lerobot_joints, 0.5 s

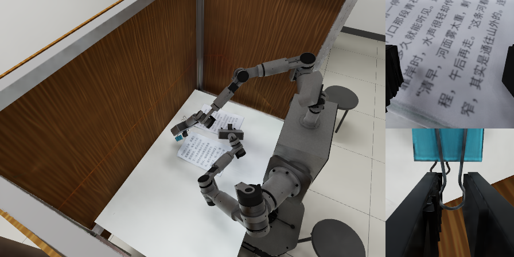R joints 2 104 136 37 91 -42 116, 558 6 80, 51 -2 -86, 38 90 21, 15. L joints 27 104 -7 -71 -11 45 -59, 291 -186 38, 30 -67 -67, -91 -41 0, 72. Camera 93 682 1207, 28 -53 -80, -89 -46 0
{"right_j1.pos": 2.2, "right_j2.pos": 103.6, "right_j3.pos": 136.1, "right_j4.pos": 37.0, "right_j5.pos": 90.9, "right_j6.pos": -42.1, "right_j7.pos": 116.2, "right_grip.pos": 21, "left_j1.pos": 26.5, "left_j2.pos": 103.7, "left_j3.pos": -6.5, "left_j4.pos": -71.0, "left_j5.pos": -11.5, "left_j6.pos": 44.8, "left_j7.pos": -59.1, "left_grip.pos": 100}

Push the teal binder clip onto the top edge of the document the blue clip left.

{"right_j1.pos": 2.0, "right_j2.pos": 103.8, "right_j3.pos": 135.9, "right_j4.pos": 37.1, "right_j5.pos": 90.8, "right_j6.pos": -42.0, "right_j7.pos": 116.4, "right_grip.pos": 17, "left_j1.pos": 26.5, "left_j2.pos": 103.7, "left_j3.pos": -6.5, "left_j4.pos": -71.0, "left_j5.pos": -11.5, "left_j6.pos": 44.8, "left_j7.pos": -59.1, "left_grip.pos": 100}
